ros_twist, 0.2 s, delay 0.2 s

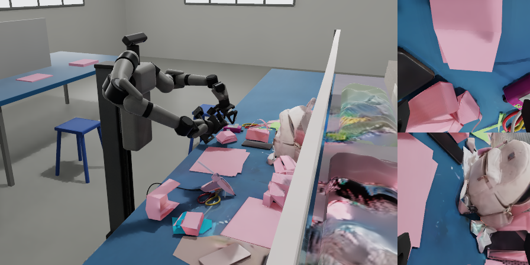R 435 -66 230, 27 89 -38, 67 11 74, 89. L 352 372 133, 16 22 -96, -75 66 3, 88. Camera 917 -1654 821, -32 88 -34, 94 34 0

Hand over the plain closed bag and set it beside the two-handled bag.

finished: true
